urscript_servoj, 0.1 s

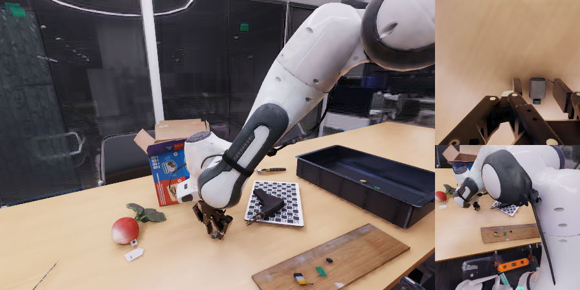R joints 21 40 2 -105 -18 145 -78, 600 222 16, 7 -16 -98, -91 -41 0, 42. Camera 106 480 506, 83 -46 -32, -49 -87 -2
servoj([0.3641, 0.7057, 0.0291, -1.8322, -0.3156, 2.5244, -1.3656])
rq_move(133)

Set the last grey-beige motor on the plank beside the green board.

servoj([0.3627, 0.7057, 0.0305, -1.8322, -0.3158, 2.5245, -1.3656])
rq_move(144)
